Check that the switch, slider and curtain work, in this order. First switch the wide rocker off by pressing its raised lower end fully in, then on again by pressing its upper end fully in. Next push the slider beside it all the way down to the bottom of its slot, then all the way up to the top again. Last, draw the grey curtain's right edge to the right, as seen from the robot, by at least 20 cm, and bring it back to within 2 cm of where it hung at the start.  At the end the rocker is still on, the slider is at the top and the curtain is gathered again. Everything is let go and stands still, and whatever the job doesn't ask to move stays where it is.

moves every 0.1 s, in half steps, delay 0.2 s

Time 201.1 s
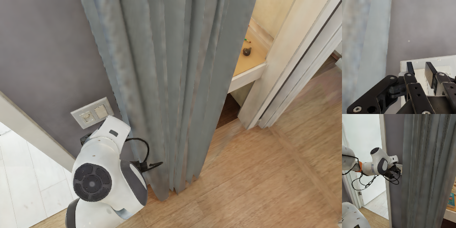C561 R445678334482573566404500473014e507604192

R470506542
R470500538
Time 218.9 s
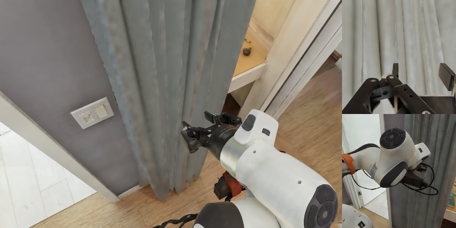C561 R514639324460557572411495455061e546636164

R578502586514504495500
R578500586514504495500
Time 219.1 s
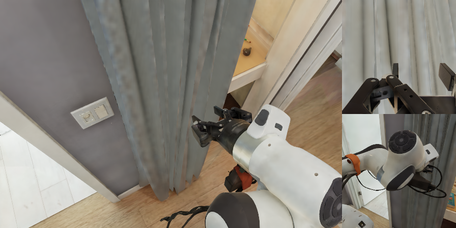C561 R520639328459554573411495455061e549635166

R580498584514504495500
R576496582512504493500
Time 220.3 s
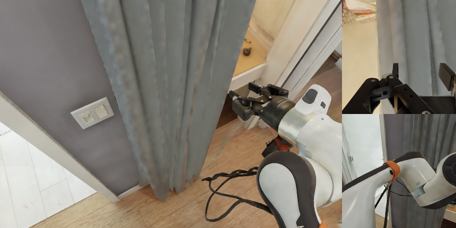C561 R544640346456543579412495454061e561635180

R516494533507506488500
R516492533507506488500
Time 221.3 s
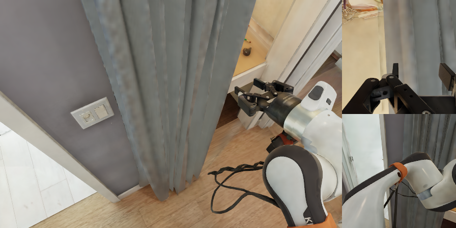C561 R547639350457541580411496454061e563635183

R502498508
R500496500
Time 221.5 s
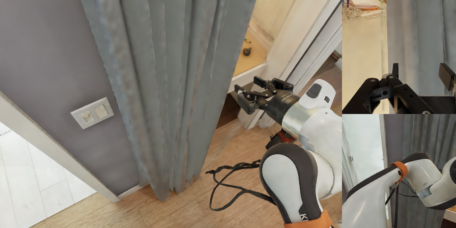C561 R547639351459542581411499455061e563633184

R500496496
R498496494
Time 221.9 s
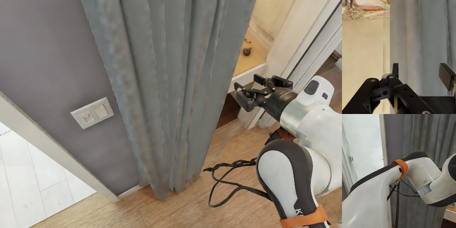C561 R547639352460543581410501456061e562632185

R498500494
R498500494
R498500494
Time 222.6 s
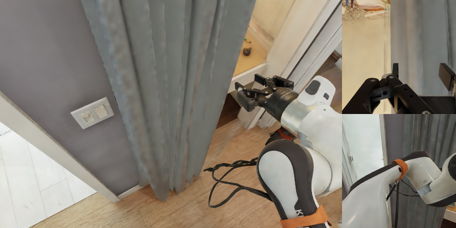C561 R548639352460542581410500456061e562632185

R448546577
R458544574
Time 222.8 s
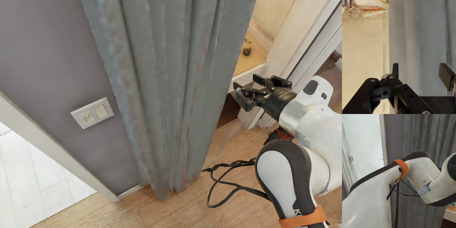C561 R545640353460542581410500456061e562631187

R464544574
R470540573
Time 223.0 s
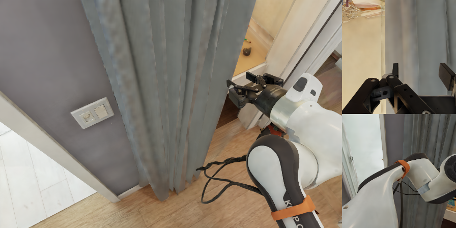C561 R541643358459542581411499455061e563630191

R481534565
R485528559
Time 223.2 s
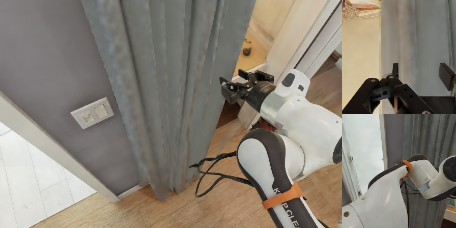C561 R537645362458542581411499455061e564629195

R500516548
R512508537
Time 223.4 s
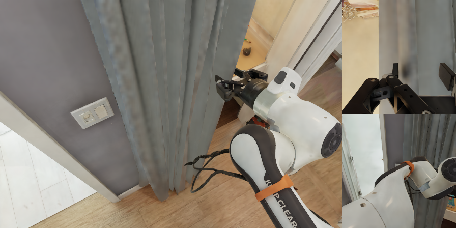C561 R535648366458542581411499455061e564628199

R530504536
R542502536
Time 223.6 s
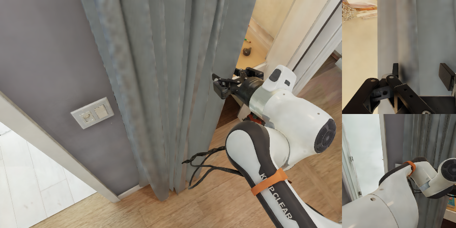C561 R535649368459542581411499455061e564627201

R556504543
R564504549
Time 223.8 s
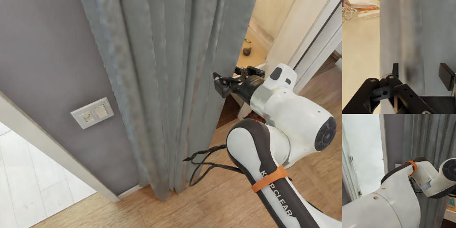C561 R537648369460542581410499456061e565627202

R573506556
R581506560
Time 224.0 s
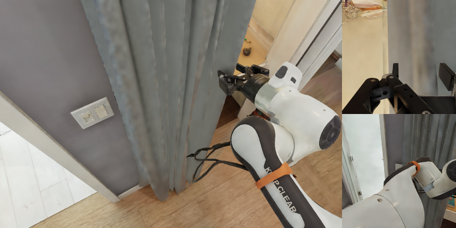C561 R541648371460541582410498457061e565628204

R563506551
R567504552
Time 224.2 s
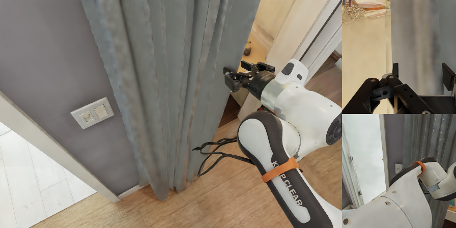C561 R546648374461542582410498457061e567628206

R571504554
R560504545
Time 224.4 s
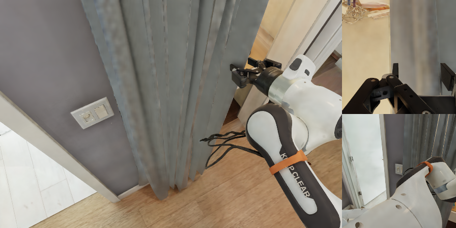C561 R550648376461542582409499458061e568629208

R568504548
R573504552
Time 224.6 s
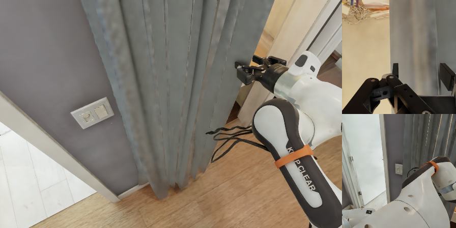C561 R556649380461542582409499458061e569630212

R560502545
R566502549
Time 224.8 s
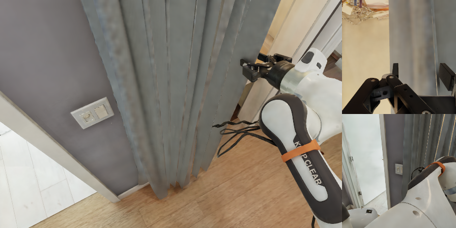C561 R560649382461543582409499458061e570631214

R571502554
R558502545
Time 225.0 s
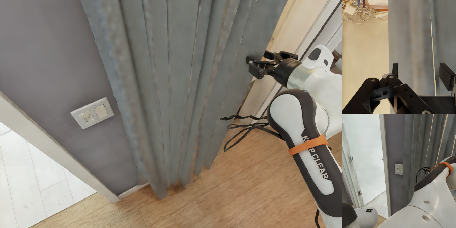C561 R565649384461543582409498458061e571632217

R566502549
R565502551502496496500
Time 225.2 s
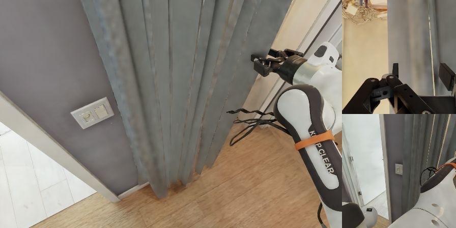C561 R568649386461543582409498458061e572633219

R560502547502496496500
R556502545502496496500
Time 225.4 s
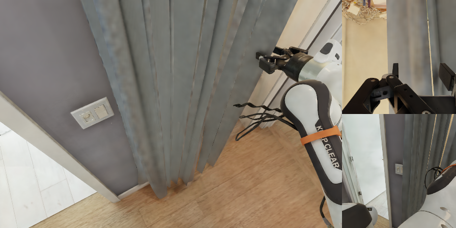C561 R574649389461542582409498458061e573635223

R550502543502496496500
R544500538502496496500
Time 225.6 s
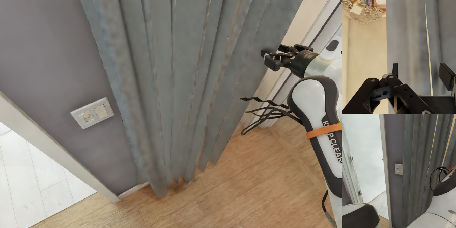C561 R578649392461542582409498458061e574636226

R536500534502496496500
R531500530502496496500
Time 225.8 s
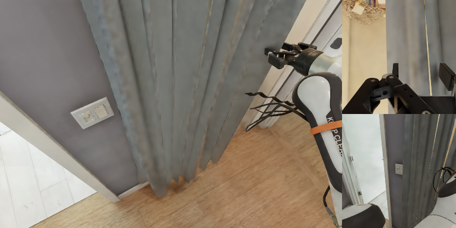C561 R581649394461542582409498458061e574638228

R527500527502496496500
R525500525502496494500
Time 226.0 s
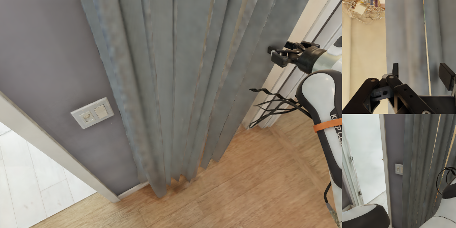C561 R583649395461542582409497458061e575639230

R525500525502496494500
R521500523502496494500
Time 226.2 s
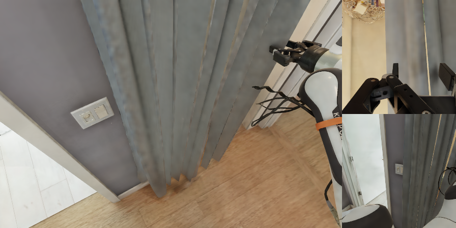C561 R585649396461542582409497458061e575639231

R519500523502496496500
R517500523502496496500
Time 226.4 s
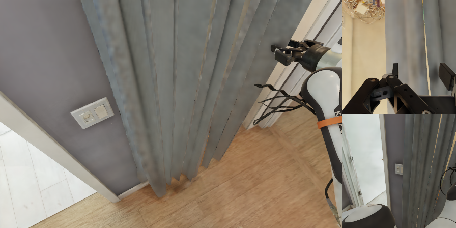C561 R586649396461542582409498458061e575640232

R513500521502496494500
R511500519502496494500
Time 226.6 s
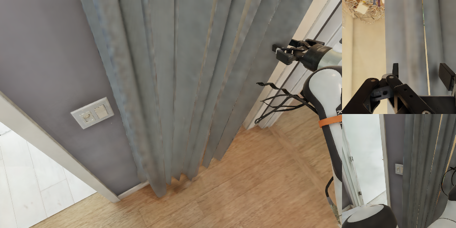C561 R587649397460542582409497458061e575640233

R507500516502496494500
R505500514502496494500
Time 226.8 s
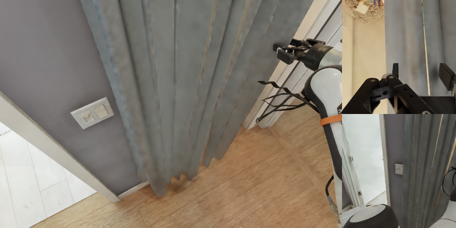C561 R587649397460542582410497457061e575641234

R505500514502496494500
R503500512502496494500
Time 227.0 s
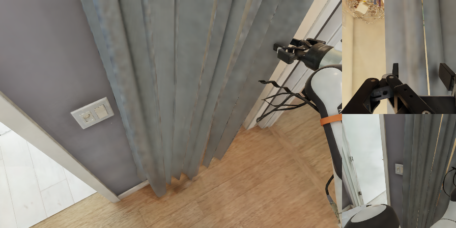C561 R588649397460542582410498457061e575641234

R503502512
R501502510
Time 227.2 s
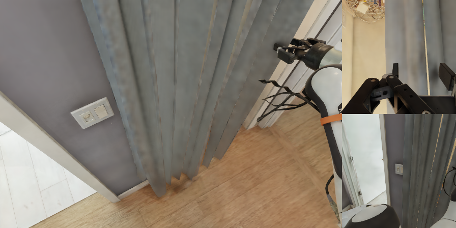C561 R588649398460542582410499457061e575641235

R502502504
hold
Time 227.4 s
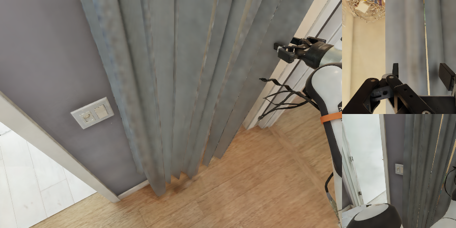C561 R588649399460542581410500456061e575641236

hold
hold
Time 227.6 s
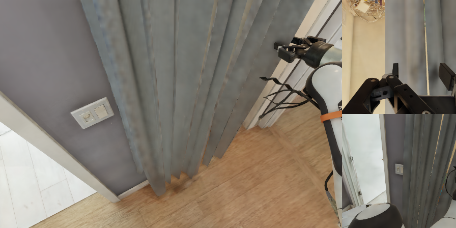C561 R588649399460542581410500456061e575641236

R492500498
R488500493
R475500487
R461500478
R440500465
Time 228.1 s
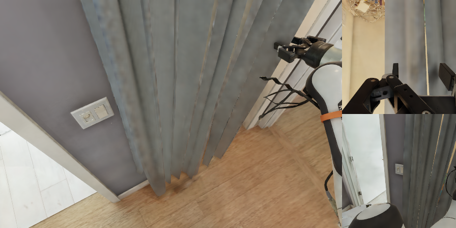C561 R588649399460542581410500456061e575641236

R424496452
R413498439
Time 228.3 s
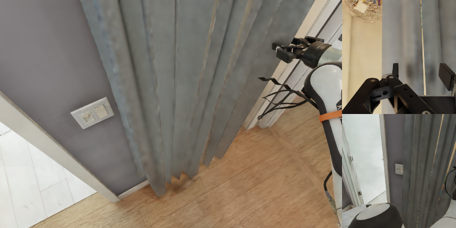C561 R585649399459542581411500454061e575641235

R403500433
R417504440496506500500
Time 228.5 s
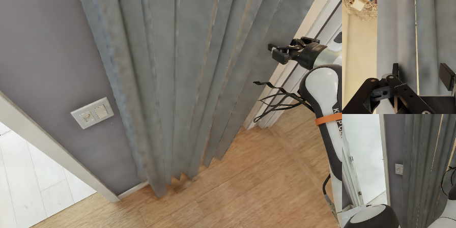C561 R581649397458541581411501454061e575640232

R415506440494506500500
R411508439494506500500
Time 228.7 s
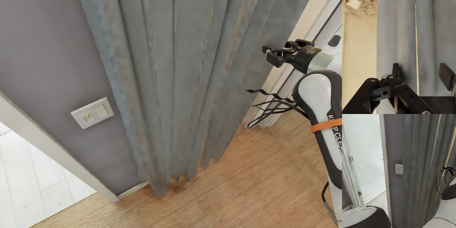C561 R575648393458540581411501454061e575639227

R425508448496506500500
R419510444496506500500
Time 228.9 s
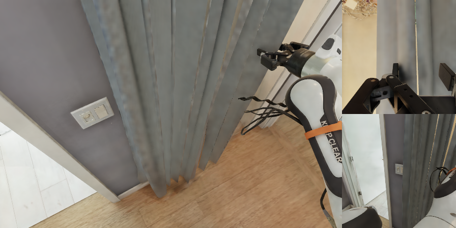C561 R570648390458541581411500454061e574637224

R415510442496506500500
R425510448496506500500
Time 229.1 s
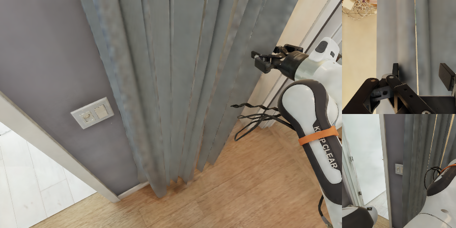C561 R566648388458541581411501454061e574636221

R419512444496506500500
R415512442496506500500
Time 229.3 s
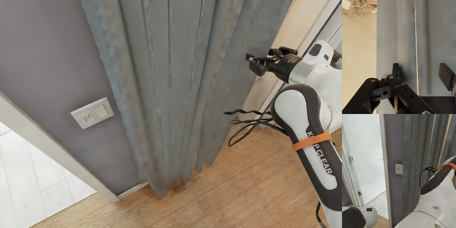C561 R560647385458541581412500453061e572634218

R427512448496506500500
R421514446496506500500
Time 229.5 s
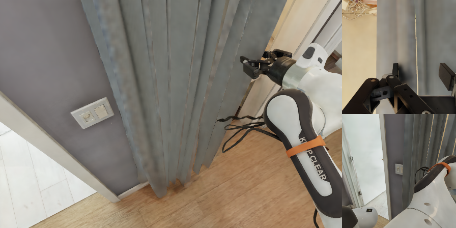C561 R555647382458541581412500453061e571633215

R417514444496508500500
R428516450498508500500
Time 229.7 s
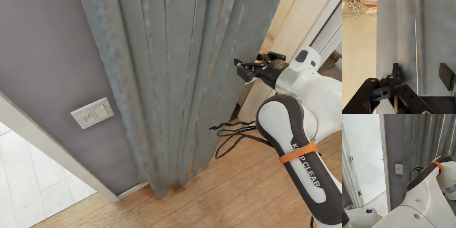C561 R550647379458541581412500453061e570631212

R425518446496506500500
R423520446496506500500
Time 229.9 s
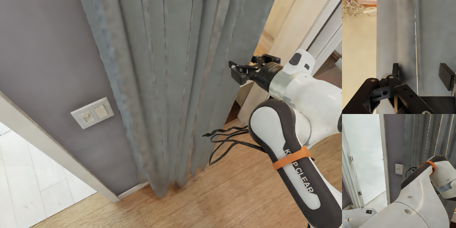C561 R545646377458541581411500454061e569630209

R425520448496506500500
R430520450498506500500
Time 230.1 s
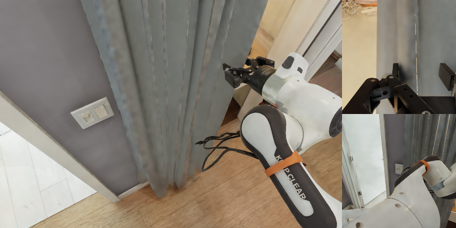C561 R541646374458541581411500453061e567629207

R446520459498506500500
R460520466498506500500
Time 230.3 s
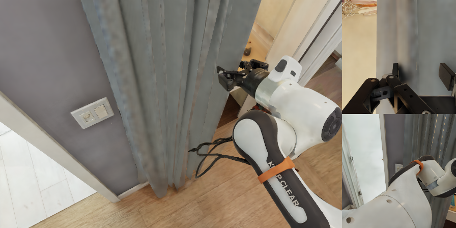C561 R536646371458541581412501453061e566628205

R475520473496506502500
R483518477496506502500
